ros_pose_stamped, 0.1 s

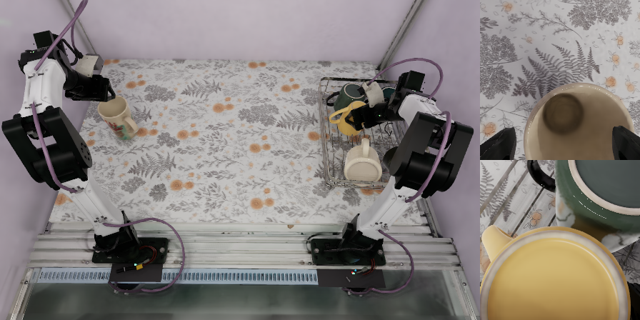R 418 -386 100, 54 28 -80, 44 -90 -1, 80. L 420 419 180, 46 -14 -88, -12 -99 10, 62. Camera -186 7 846, 50 -1 -87, 1 -100 1
right_pose: {position: {x: 0.4176, y: -0.3855, z: 0.1004}, orientation: {x: -0.923, y: -0.214, z: -0.310, w: 0.078}}
right_gripper: {position: 0.0801}
left_pose: {position: {x: 0.4205, y: 0.4189, z: 0.1797}, orientation: {x: 0.968, y: -0.044, z: 0.240, w: 0.063}}
left_gripper: {position: 0.0617}

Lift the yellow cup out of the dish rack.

right_pose: {position: {x: 0.3990, y: -0.3770, z: 0.0756}, orientation: {x: -0.939, y: -0.200, z: -0.262, w: 0.102}}
right_gripper: {position: 0.0393}
left_pose: {position: {x: 0.4056, y: 0.3669, z: 0.2163}, orientation: {x: 0.927, y: 0.021, z: 0.346, w: 0.143}}
left_gripper: {position: 0.0626}
